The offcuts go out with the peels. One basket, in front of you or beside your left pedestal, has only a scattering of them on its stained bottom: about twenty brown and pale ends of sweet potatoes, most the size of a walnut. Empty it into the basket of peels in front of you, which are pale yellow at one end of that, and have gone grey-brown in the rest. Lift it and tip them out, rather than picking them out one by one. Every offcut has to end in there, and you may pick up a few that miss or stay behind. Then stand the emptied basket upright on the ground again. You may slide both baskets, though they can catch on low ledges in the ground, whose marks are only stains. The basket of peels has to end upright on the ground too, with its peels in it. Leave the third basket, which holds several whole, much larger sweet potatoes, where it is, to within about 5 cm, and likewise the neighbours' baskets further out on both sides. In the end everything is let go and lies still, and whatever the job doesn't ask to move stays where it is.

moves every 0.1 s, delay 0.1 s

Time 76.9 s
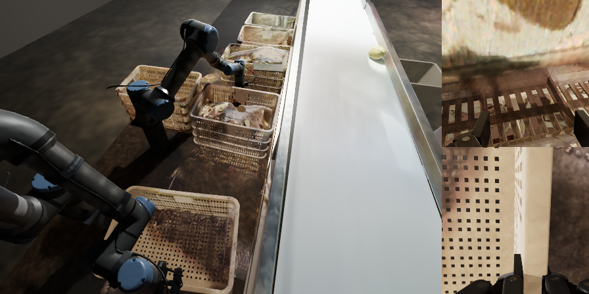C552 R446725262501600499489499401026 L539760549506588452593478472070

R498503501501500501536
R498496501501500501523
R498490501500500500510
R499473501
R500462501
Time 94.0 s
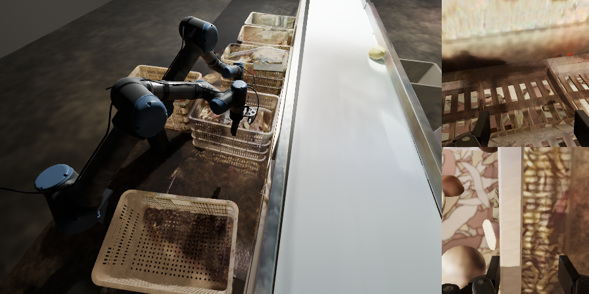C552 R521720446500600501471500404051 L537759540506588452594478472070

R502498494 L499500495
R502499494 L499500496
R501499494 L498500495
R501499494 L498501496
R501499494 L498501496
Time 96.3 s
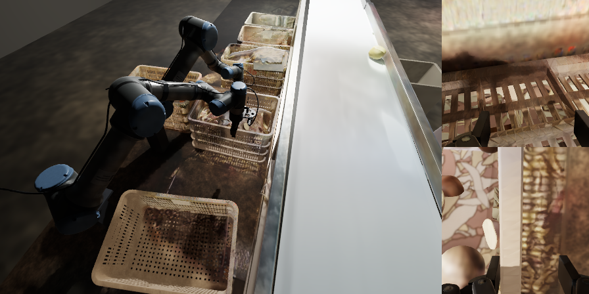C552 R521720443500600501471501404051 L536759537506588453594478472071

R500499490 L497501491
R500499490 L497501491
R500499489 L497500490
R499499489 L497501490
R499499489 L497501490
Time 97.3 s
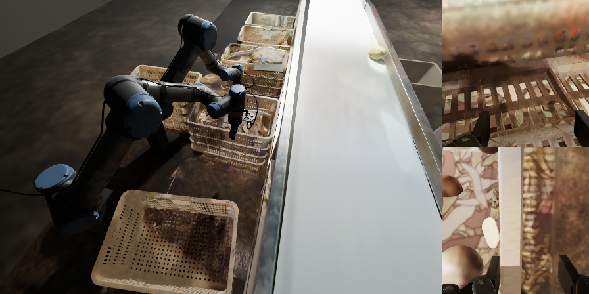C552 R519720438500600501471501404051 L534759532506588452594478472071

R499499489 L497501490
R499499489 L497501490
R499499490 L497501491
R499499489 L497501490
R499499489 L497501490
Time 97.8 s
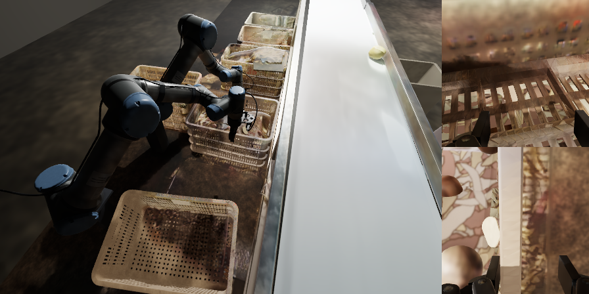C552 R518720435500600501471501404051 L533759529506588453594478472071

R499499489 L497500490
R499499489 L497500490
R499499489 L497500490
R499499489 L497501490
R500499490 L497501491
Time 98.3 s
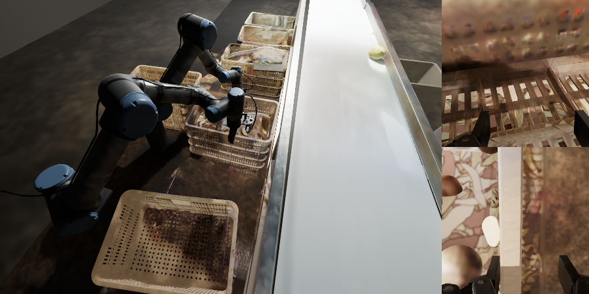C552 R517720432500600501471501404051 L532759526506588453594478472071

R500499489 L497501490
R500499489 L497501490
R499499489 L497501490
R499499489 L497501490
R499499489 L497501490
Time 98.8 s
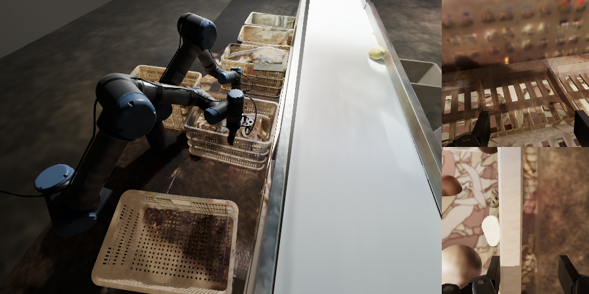C552 R516720429500600501471501404051 L531759523506588453594478472071

R499499489 L497501490
R499499489 L497501491
R499500489 L497500490
R499500489 L497501490
R499500489 L497500490
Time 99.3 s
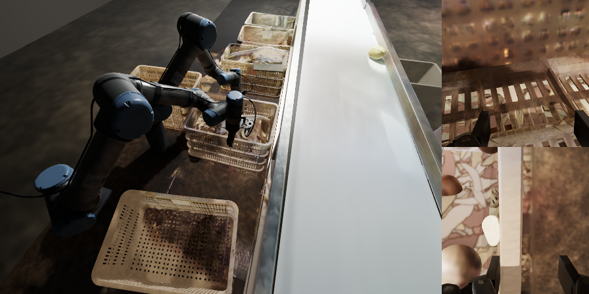C552 R515720426500600501471501404051 L531759520506588452594478472071

R499499489 L497501490
R499499489 L496501490
R499499489 L497501490
R499499489 L497500490
R499499489 L497500490
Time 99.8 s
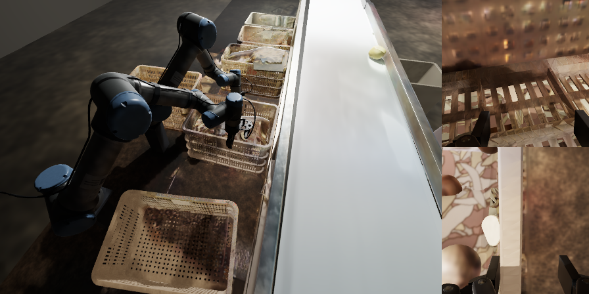C552 R514720422500600501471501404051 L530759516506588452594478472071

R499499490 L497501491
R500499492 L497501493
R500500492 L498501493
R500500492 L497501493
R500500491 L497501493
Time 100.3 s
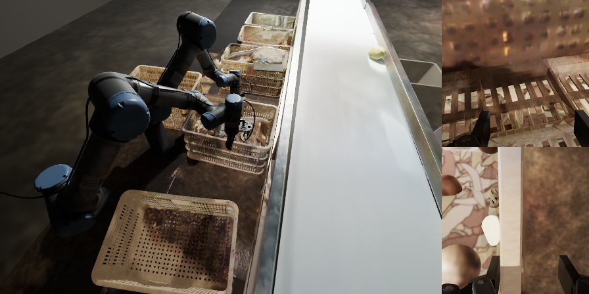C552 R514720420500600501471501404051 L529759514506588453594478472071

R500499493 L498501494
R500499493 L498501494
R500499493 L498500494
R500499492 L498500494
R500499493 L498500494
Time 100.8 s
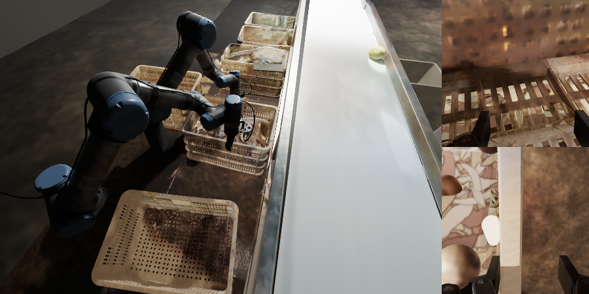C552 R513720419500600501471501404051 L529759513506588452594478472071

R500500494 L498501495
R500500494 L498501495
R500500494 L498501495
R500500493 L498501494
R500500492 L498501494
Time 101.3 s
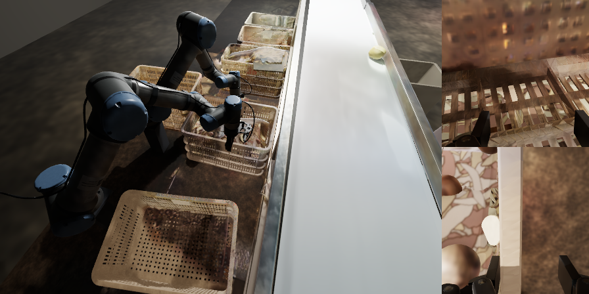C552 R513720418500600501471501404051 L528759512506588453594478472071

R500500492 L498501494
R500499494 L498501495
R500499494 L498500495
R500499494 L498500495
R500499493 L498500494
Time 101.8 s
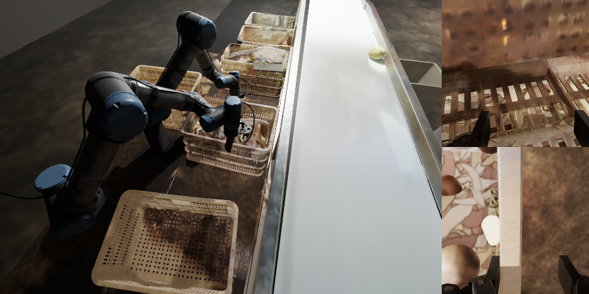C552 R513720417500600501471501404051 L528759511506588452594478472070

R500500500 L500500500
R500500500 L500500500500500500500
R503500508 L501500502
R502501506 L500501502
R501500504
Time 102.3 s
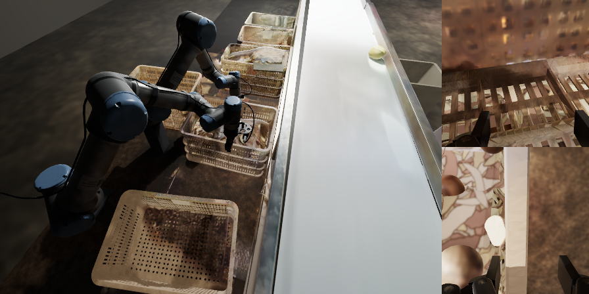C552 R513720419500600500471500404051 L528759511506588452594478472070

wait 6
R500500498 L500501499
R499500496 L499500498
R499500495 L499500497
R500498495 L499500496
R501498496 L500499497
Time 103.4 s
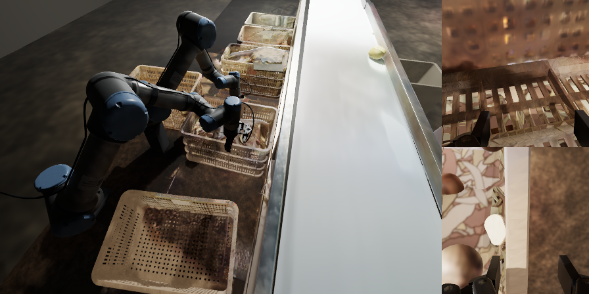C552 R512721417500600500471500404051 L528759511506588453594478472070

R501498496 L500499497
R501498496 L499499496
R500498496 L499499495
R500498496 L498499493
R500498495 L498499492
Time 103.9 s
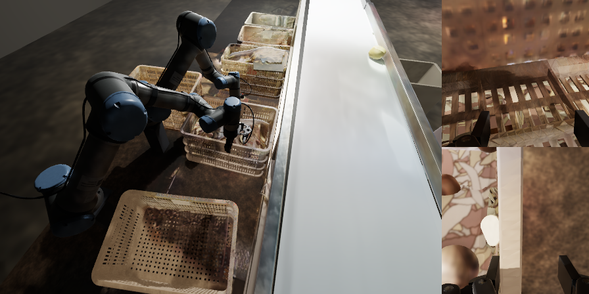C552 R512721416500600500471500404051 L528759510507588453593478472071

R500499494 L498499491
R500499494 L498499491
R500499493 L498500491
R500499493 L497500491
R499498493 L497500490
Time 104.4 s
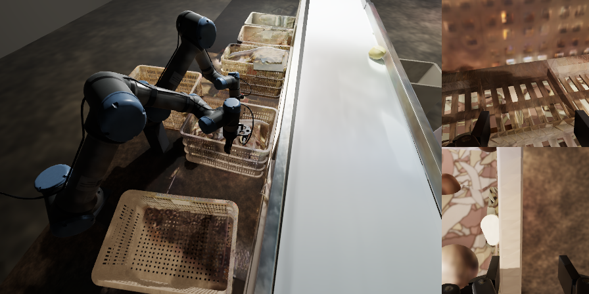C552 R512721415500600501471500404051 L527759509507588453593478472071

R499499492 L496500489
R499499491 L497500489
R499499491 L497499489
R499499491 L497500488
R499499491 L496499489
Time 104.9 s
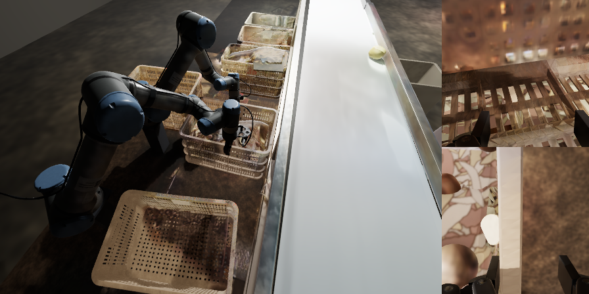C552 R511721412500600500471500404051 L527759506507588453593478472071

R499499491 L497500489
R499499491 L496499489
R499499492 L497500489
R499499491 L497500489
R499499491 L497500489
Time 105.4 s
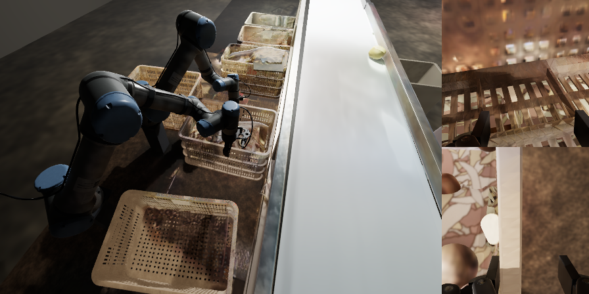C552 R510721410500600500471500404051 L526759504507588453593478472071

R499499491 L497499489
R499499491 L496499489
R499499491 L497499489
R499499491 L497500489
R499499491 L497500489
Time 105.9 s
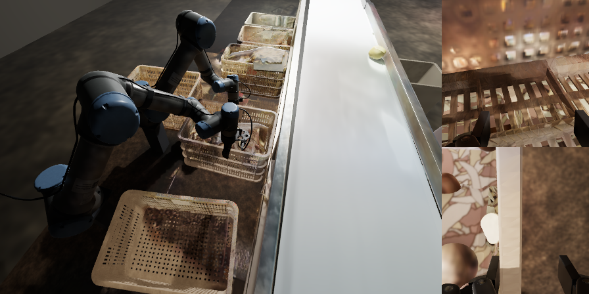C552 R509721407500600501471501404051 L525759501507588453593478472071

R499499491 L497500489
R499499490 L496500489
R499499491 L496499489
R498499490 L496499489
R499499491 L496500489
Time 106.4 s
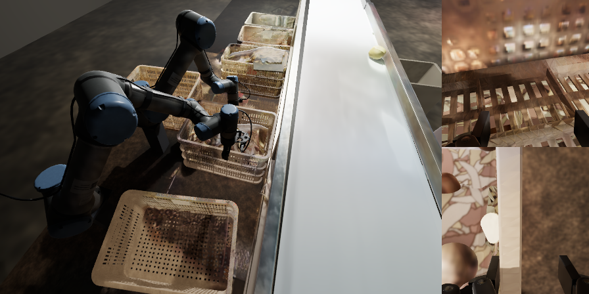C552 R509721404500600500471500404051 L524759498507588453593478472071

R499499491 L497500489
R499499491 L496500489
R499499491 L496500488
R499499492 L496500489
R499499492 L497500489
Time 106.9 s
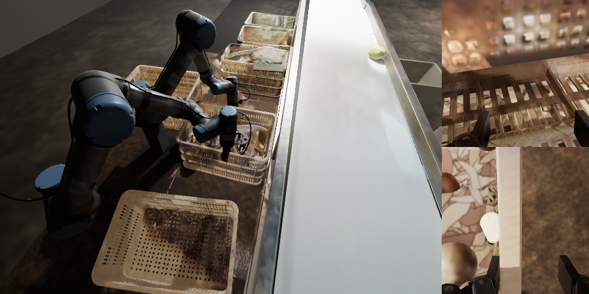C552 R508721401500600500471500404051 L524759496507588453593478472071

R499499494 L497500491
R500499494 L497500491
R500499495 L496500491
R500499493 L496500490
R500498495 L496500491
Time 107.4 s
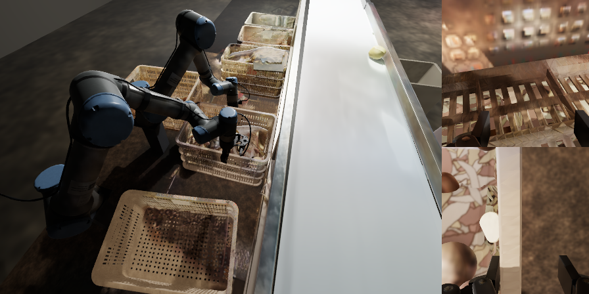C552 R507721400500600500471500404051 L523759494507588454593478472071

R500499495 L497500492
R500500500 L500500500500500500500
L500500500
L501500503
hold
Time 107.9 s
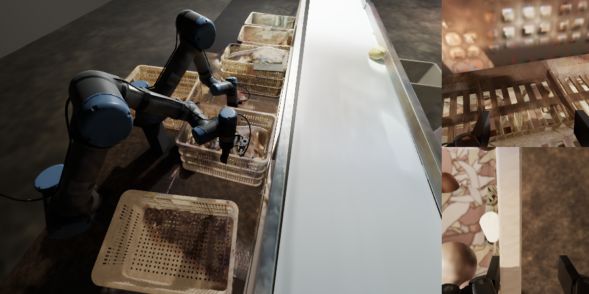C552 R507721400500600501471501404051 L523759494507588453593478472070

hold
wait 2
L499500498
L499500496
R499500498 L498500495
R499501498 L499499495
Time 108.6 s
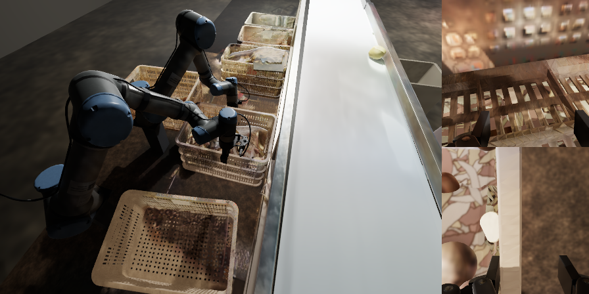C552 R507721400500600501471501404051 L523759494507588454593478472070

R499501497 L498499495
R499500496 L498499495
R499500496 L498500494
R499500495 L498500493
R499499495 L497500493
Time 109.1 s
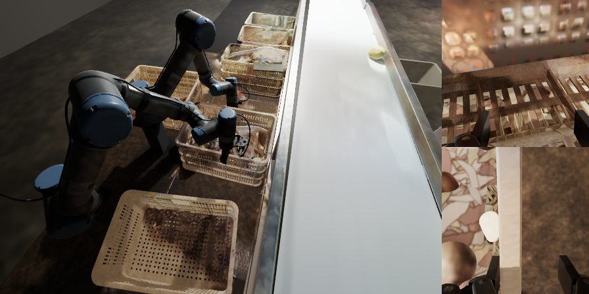C552 R507721399500600500471500404051 L523759493508589454593478472071

R499499495 L497500492
R499499495 L497500492
R500499496 L497500492
R500499495 L497500492
R500498496 L497500492
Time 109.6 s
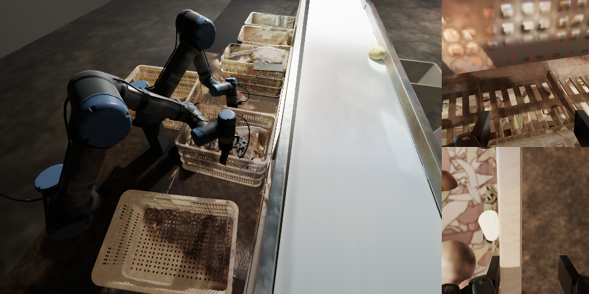C552 R506721397500600500471500404051 L523759492508589454593478472071

R499498495 L497500491
R500500500 L500500500500500500500
hold
L500500503
hold
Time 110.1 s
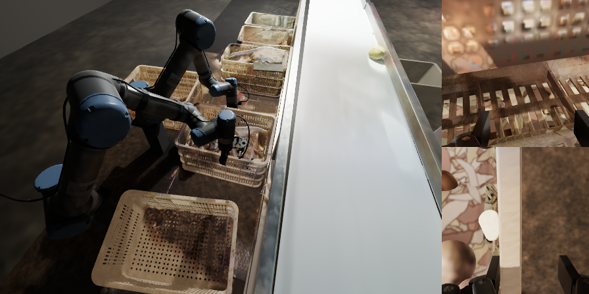C552 R506721397500600500471500404051 L523759492508589454593478472070

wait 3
R500500498
R499499497 L500500499
R499499496
R499498495 L500500498
R500498495 L500500498
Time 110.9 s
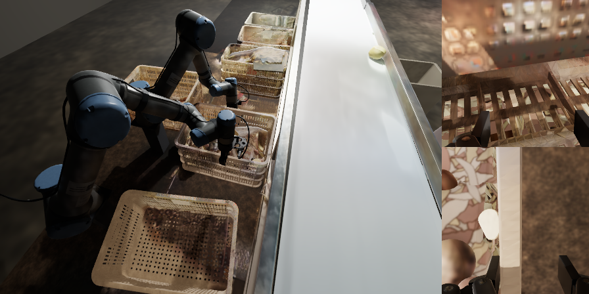C552 R505722397500600500471500404051 L522759492508589454593478472070

R500497496 L499500497
R500497495 L499500497
R500496494 L499500496
R500496494 L499499497
R501496493 L499499497
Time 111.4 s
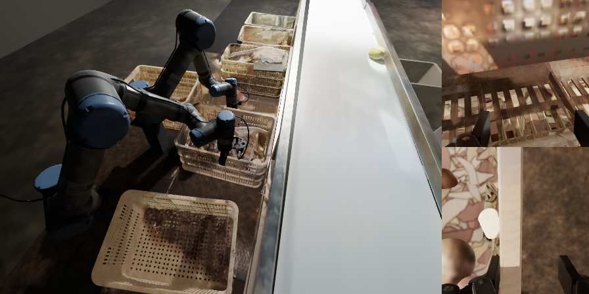C552 R505721396500600500471500404051 L522759491507589454593478472070

R500500500 L500500500
R500500500
R502505505
R501504504
R501503502
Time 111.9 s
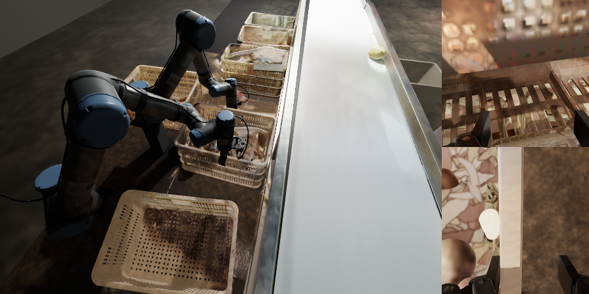C552 R505722397500600500471500404051 L522759491508589454593478472070

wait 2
L499500499
L499500498
R500499498 L499500498
R499499497 L499500497
R499499497 L499500496
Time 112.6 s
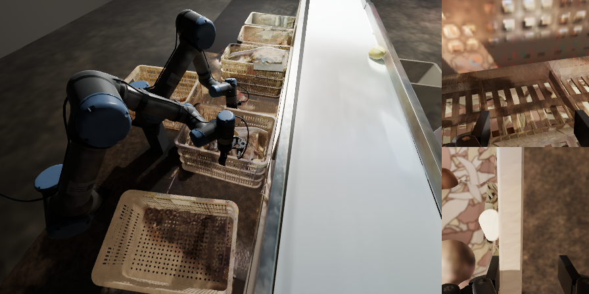C552 R505722397500600500471500404051 L522759491508589454593477472070

R499499496 L498500495
R500498496 L498499495
R500498496 L498499494
R500498496 L497500494
R500498496 L497500494
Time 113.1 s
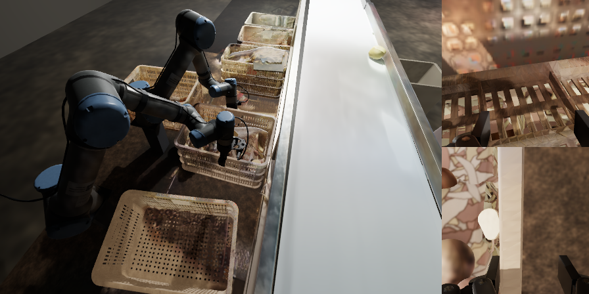C552 R504722396500600500471500404051 L522759491508589455593477472071

R500498496 L497500493
R500498496 L497500493
R499498496 L497500493
R499498496 L497500493
R499498496 L497500493
